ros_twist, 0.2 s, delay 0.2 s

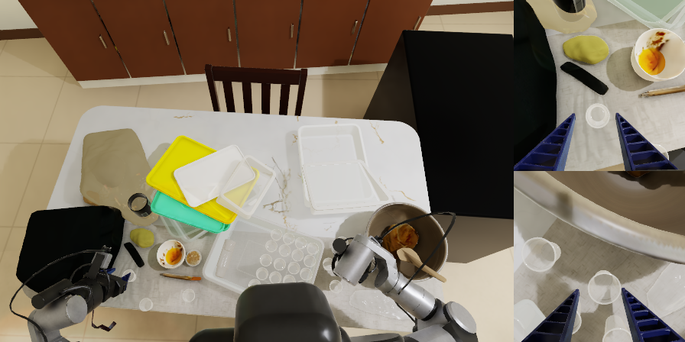R 268 -290 51, 15 -21 -97, -82 -57 0, 53. L 288 452 97, 54 -20 -82, -34 -94 1, 52. Camera 72 7 1215, 44 -1 -90, -6 -100 -2

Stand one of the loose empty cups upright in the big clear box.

right_twist: {linear: {x: -0.001, y: 0.002, z: -0.003}, angular: {x: 0.02, y: -0.01, z: 0.00}}
right_gripper: {position: 0.034}
left_twist: {linear: {x: 0.000, y: 0.000, z: 0.000}, angular: {x: 0.00, y: 0.00, z: 0.00}}
left_gripper: {position: 0.052}
